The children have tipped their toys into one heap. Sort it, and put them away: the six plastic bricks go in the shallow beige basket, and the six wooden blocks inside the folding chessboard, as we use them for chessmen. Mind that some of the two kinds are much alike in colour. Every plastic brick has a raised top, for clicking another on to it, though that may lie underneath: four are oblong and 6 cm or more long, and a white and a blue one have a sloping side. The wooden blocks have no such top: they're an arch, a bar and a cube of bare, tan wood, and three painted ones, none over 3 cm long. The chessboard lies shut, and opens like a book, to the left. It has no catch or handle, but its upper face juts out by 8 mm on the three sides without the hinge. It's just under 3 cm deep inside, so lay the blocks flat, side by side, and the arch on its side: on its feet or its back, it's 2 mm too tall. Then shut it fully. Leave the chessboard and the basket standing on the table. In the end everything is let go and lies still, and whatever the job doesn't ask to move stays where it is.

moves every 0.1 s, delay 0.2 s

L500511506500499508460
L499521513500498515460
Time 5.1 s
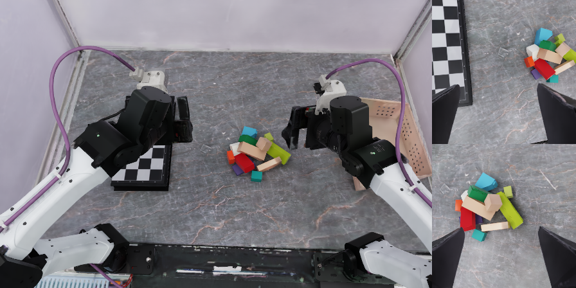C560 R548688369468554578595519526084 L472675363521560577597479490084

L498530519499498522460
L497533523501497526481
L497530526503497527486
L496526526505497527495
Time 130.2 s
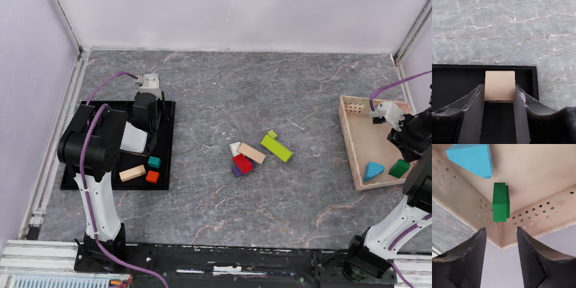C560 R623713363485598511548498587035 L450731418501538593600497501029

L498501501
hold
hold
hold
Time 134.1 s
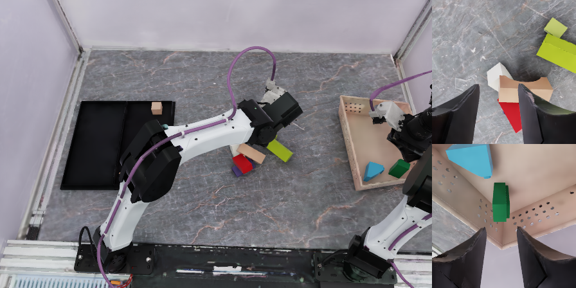C560 R623713363485598511548498587035 L522713381500576565591527468041

L502507480493500508500
L503507481494500507500
L503505481495500506500
L503503483495500504500
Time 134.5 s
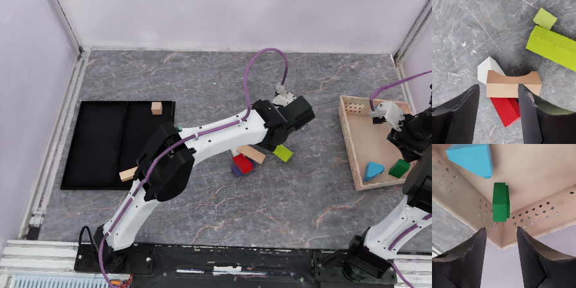C560 R623713363485598511548498587035 L525716379495579561589531467041

L503502484495500504500
L503502484495501504500
L504502484495501504500
L502501484496501504500
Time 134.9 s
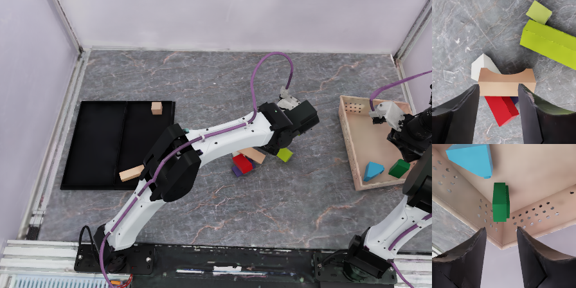C560 R623713363485598511548498587035 L527718377494580560588533465041

L500499485496500503500
L498497486497500503500
L498496487497500502500
L498496487497500502500
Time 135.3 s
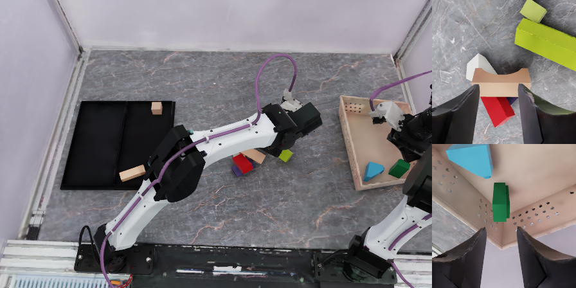C560 R623713363485598511548498587035 L528720377493581559587533464041

L498496487497500502500
L499496488497500502500
L498497491
L497498495
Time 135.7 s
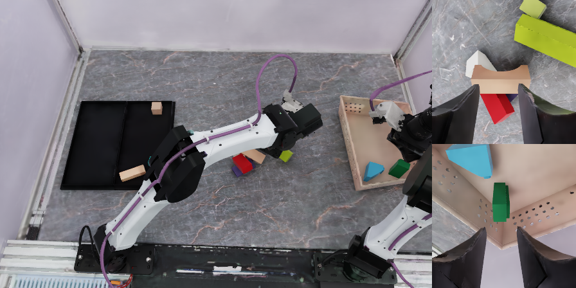C560 R623713363485598511548498587035 L528719375493581558587534464041

L496501498
L497501500
L499501501
hold
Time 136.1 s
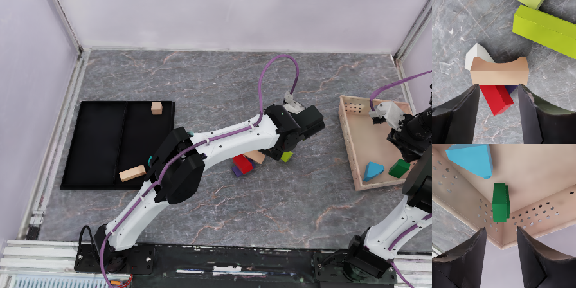C560 R623713363485598511548498587035 L527718373492582556586534463041

L500501502
L500501502
L500501502
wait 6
L501501501501500500540
L501501500501500500540
L500501500500500500532
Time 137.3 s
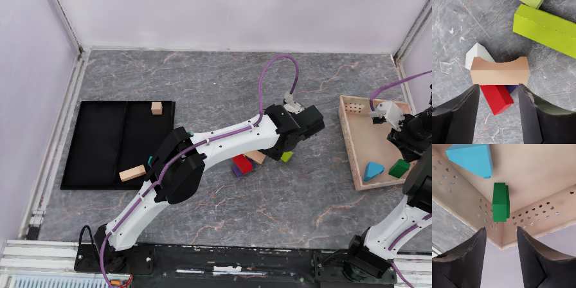C560 R623713363485598511548498587035 L528718373492582556587534463046

L499501500500500500505
L498501501
hold
hold
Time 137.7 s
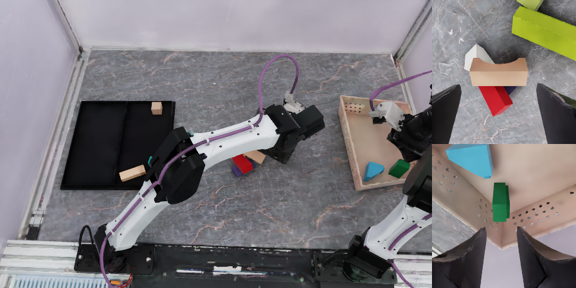C560 R623713363485598511548498587035 L528718373492582557587534463083

hold
hold
hold
L498502500
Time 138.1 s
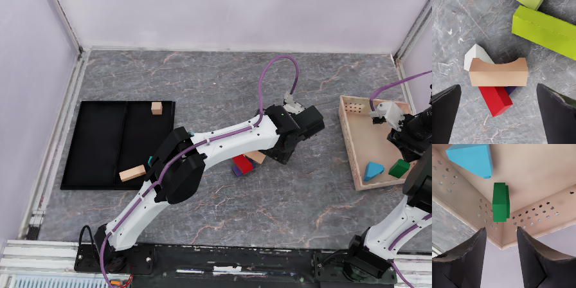C560 R623713363485598511548498587035 L528719373492582557587534463083

L498506501
L497507501
L498505503
L499503504
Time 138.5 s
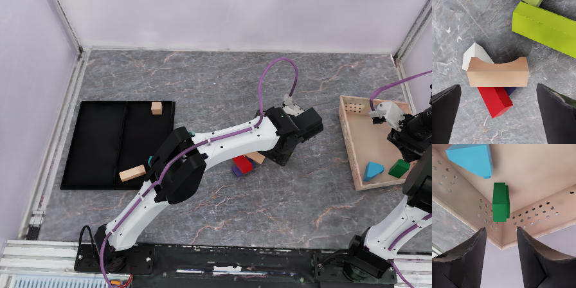C560 R623713363485598511548498587035 L527721373491582556586535463083

L499502505
L499499505
L500496505
L500493505
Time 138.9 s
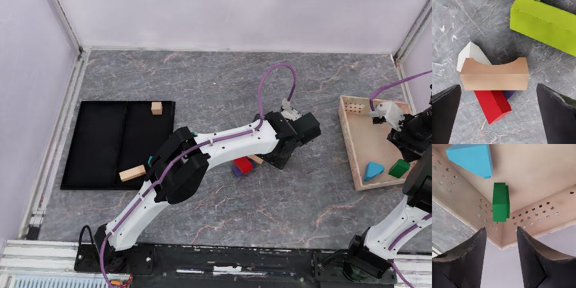C560 R623713363485598511548498587035 L526725372490583556586535463083

L500491505
L499490505
L499490505
L498491504
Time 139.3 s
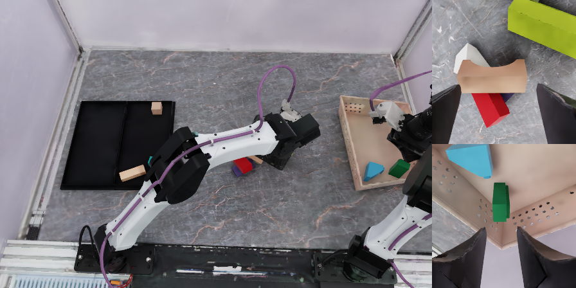C560 R623713363485598511548498587035 L527726373491582556586535463083

L499491503
L500491502
L501492501
L501495500
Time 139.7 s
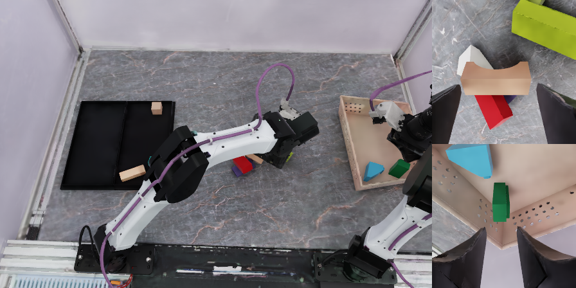C560 R623713363485598511548498587035 L526725374491582556586535463083

hold
hold
L500502499
L500502499
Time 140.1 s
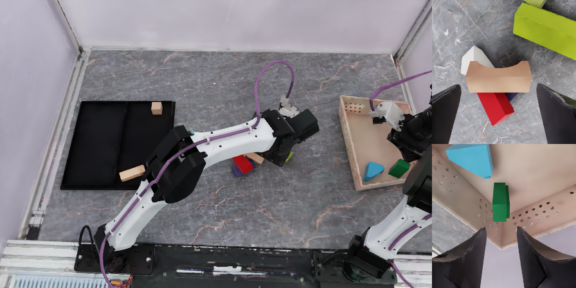C560 R623713363485598511548498587035 L526723374492582557587534463083

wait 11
L499504501
L498506502
L498506502
L498507502
L498507504
L498505504
L498505505
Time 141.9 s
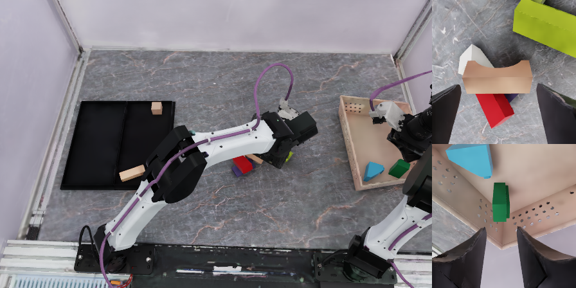C560 R623713363485598511548498587035 L525726373491582556586534463083

L499504505
L499503505
L499503505
L499503505
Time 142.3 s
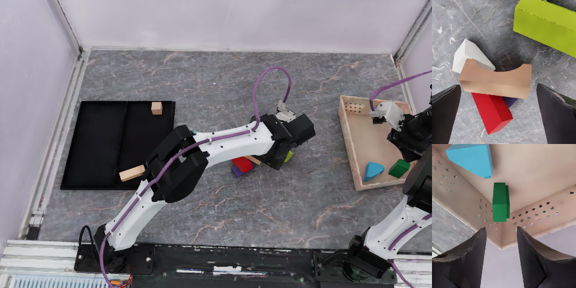C560 R623713363485598511548498587035 L524729373491582556586535463083

L499503505
L498504505
L498504505
L499502505
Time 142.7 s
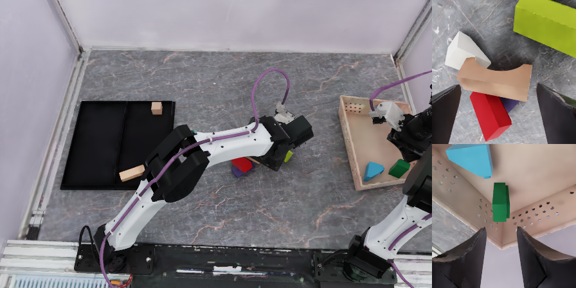C560 R623713363485598511548498587035 L524730374491582556586534463083

L500500504
L500500500500500500500
hold
hold
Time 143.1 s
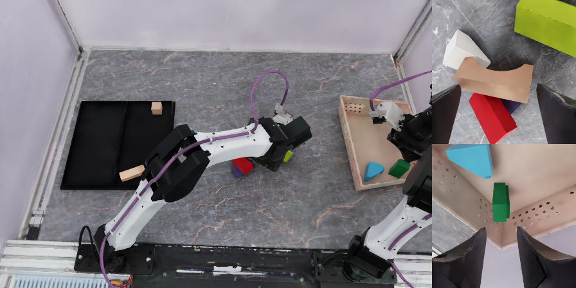C560 R623713363485598511548498587035 L523732374491582556586535463083

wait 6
L499501501495501497500
L499502502490502493500
L498502503486503490500
L497503504483503488500
L499504503482504487500
L502504501482506486500
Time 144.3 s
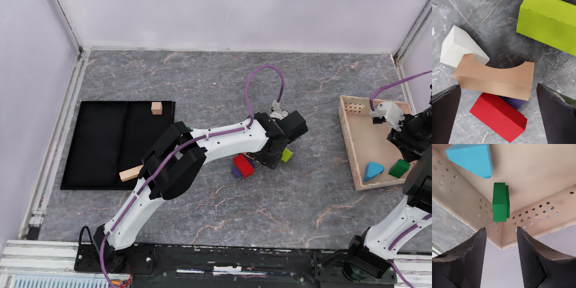C560 R623713363485598511548498587035 L522732375495587550587528460083

L506501498487506489500
L508498497492505492500
L509495497497504494500
L509494498499503496500
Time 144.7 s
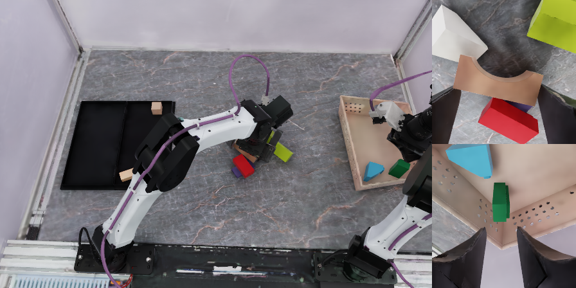C560 R623713363485598511548498587035 L520734377503594535589513456083

L507494500500503497500
L506493500501502497500
L505493501501502497500
L505494501501501498500
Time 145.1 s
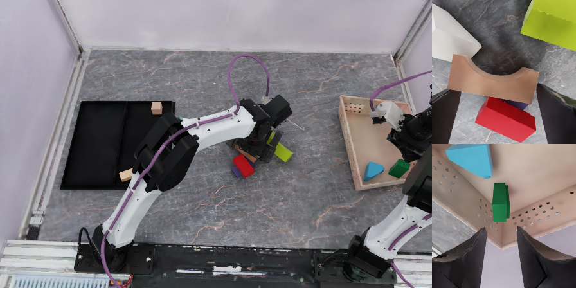C560 R623713363485598511548498587035 L521734376506595532588510454083

L503495501
L502499500
L501500500
hold
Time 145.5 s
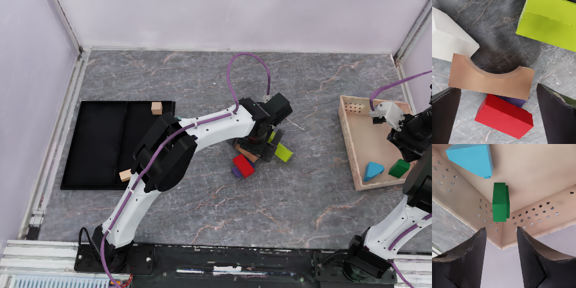C560 R623713363485598511548498587035 L521733376508594533588509453083

L501500501500500500460
L500500501500500500460
L500500501500500500460
L501500501501500500460
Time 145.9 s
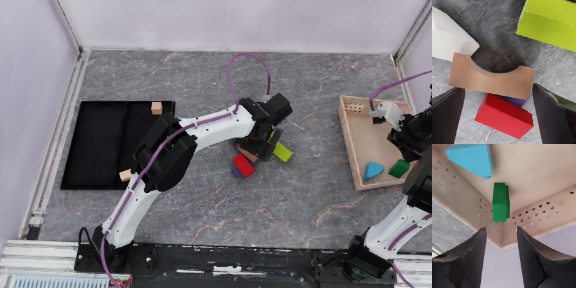C560 R623713363485598511548498587035 L521733376508594533588509453059

L501500501501500500460
L501500501501500500474
hold
hold
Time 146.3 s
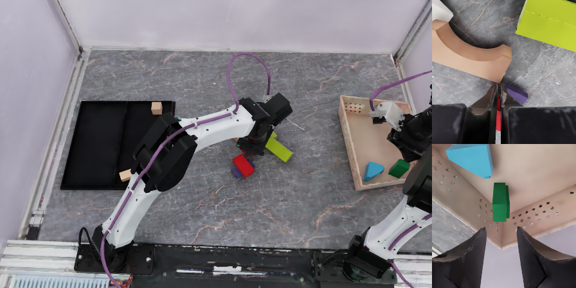C560 R623713363485598511548498587035 L522733376508594533588509453000

hold
hold
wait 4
R485500500500502500518 L499500500500500500540
R470500500500503500518 L499500500500500500540
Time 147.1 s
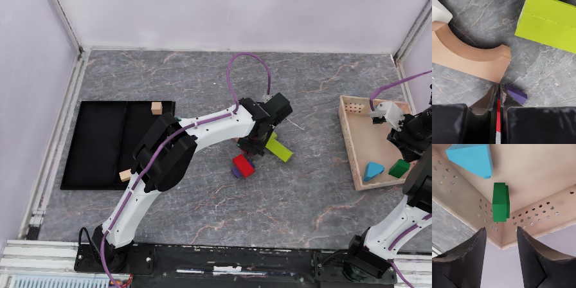C560 R623713363485598511548498587035 L522733376509594533588508453000

R458500499500506500514 L499500500500500500540
R450499498501507500500 L493487499501498500540
R451496498502509499500 L487475497502496499540
R453495498503511499500 L481463496503494498530
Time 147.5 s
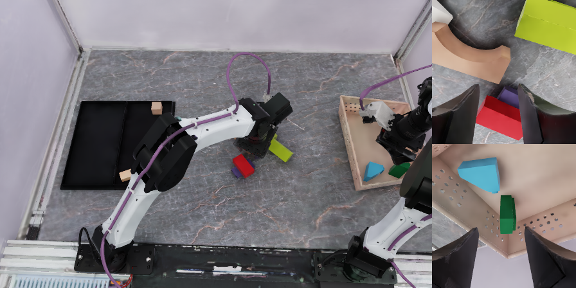C560 R615714364484598509549500587052 L522733376509594533588508453047

R468497498502510499500 L481468494501495499508
R468499497502510499500 L471473494500493500500
R467499497501510498500 L461484493499492502500
R459500497501510498500 L450488492498490503500
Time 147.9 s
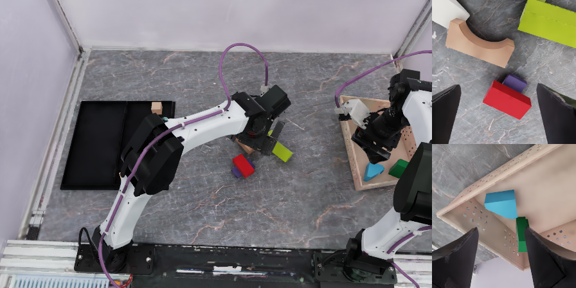C560 R601713364484598511553500585053 L521721377513591539589506455083

R467498498502508498500 L458491494498491502500
R469499498502510499500 L460488496500491500500
R469499498502511499500 L459489495500491500500
R461499498502511498500 L452492493500491500500
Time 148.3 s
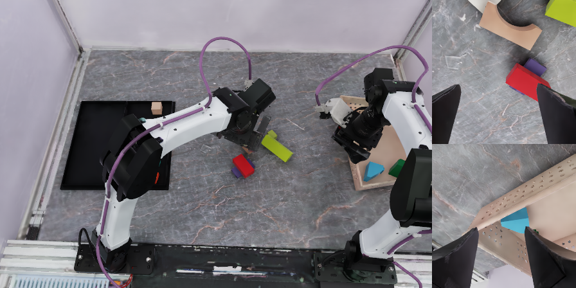C560 R589713365485598510556500583053 L511715376511591541591507460083

R467499498502508498500 L463494497500492500500
R468499498503509499500 L464493498501492499500
R469500499503511499500 L463494499501493499500
R461500499503511499500 L454496495500492499500
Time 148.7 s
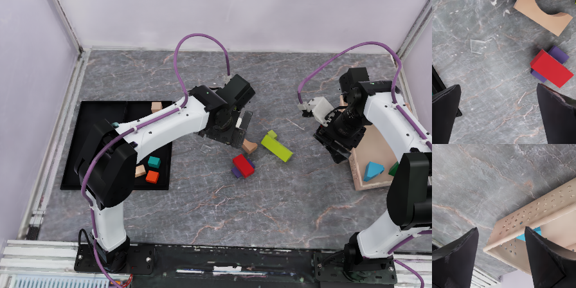C560 R578713365486598511560500580053 L499710375509590543594506466083

R468500499503508499500 L463497497500493499500
R468500501502509499500 L465495499501494498500
R467501503502511499500 L465498498501495498500
R459501505503511499500 L456501496500495499500
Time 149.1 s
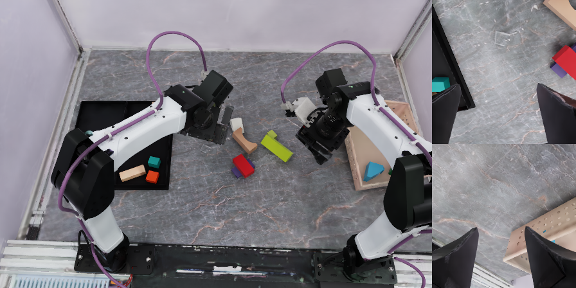C560 R566713363486598512564500577053 L487705375508588547597505475083

R465500507503508499500 L465502496500496499500
R465498509504509500500 L468499497500497498500
R465498510505511500500 L469500497500497498500
R457499510505511499500 L460502496500496498500
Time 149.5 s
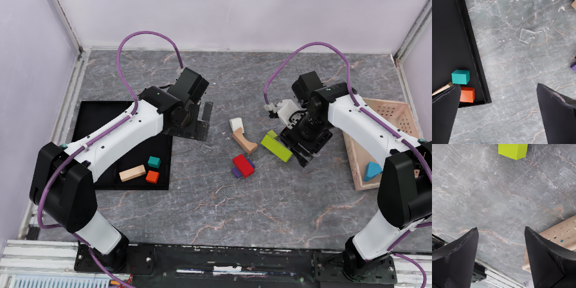C560 R556714362488599510568500574053 L476703375505586550598505481083

R464499508504508500500 L468504496499497498500
R464500509504509500500 L469503496499498497500
R465500509504510500500 L470504496499498497500
R457499509505511500500 L461506495499497497500
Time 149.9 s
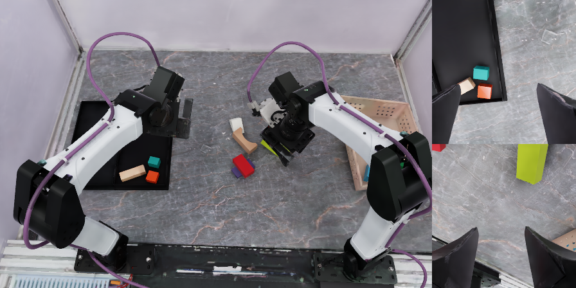C560 R544715363489599511572500570053 L463699376503584554599504487083

R464500507504508500500 L471507495499498497500
R464501506504508500500 L472508496500499496500
R465502507504510499500 L473511498500499496500
R461502508504510499500 L468514498499498496500
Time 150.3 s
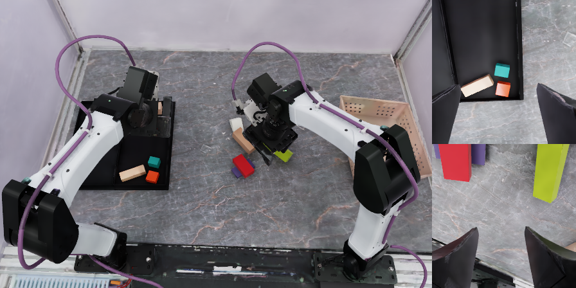C560 R533716363490599512575499566053 L451698375501582557600503494083

R465502505504508499500 L473512498499499496500
R474506503503507499500 L489509500500502496500
R483507504503507499500 L501509500499504496500
R485508506503507499500 L506510500498504497500
